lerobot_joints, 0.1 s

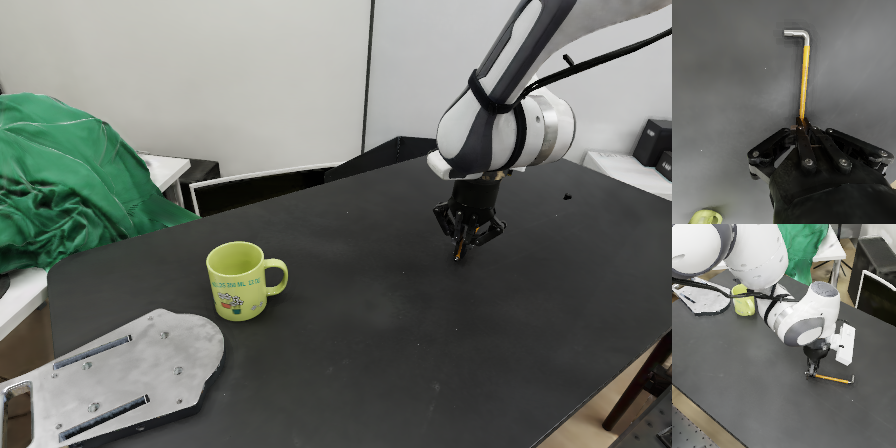R joints -19 34 1 -125 0 158 -133, 518 -175 19, -1 0 -100, -91 -41 1, 7. Camera 131 374 492, 69 -46 -56, -54 -84 3
{"j1.pos": -19.2, "j2.pos": 33.8, "j3.pos": 0.5, "j4.pos": -124.7, "j5.pos": -0.1, "j6.pos": 157.8, "j7.pos": -133.0, "grip.pos": 8}

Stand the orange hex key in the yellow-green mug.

{"j1.pos": -19.3, "j2.pos": 26.6, "j3.pos": 0.6, "j4.pos": -126.7, "j5.pos": 0.0, "j6.pos": 152.7, "j7.pos": -133.1, "grip.pos": 0}
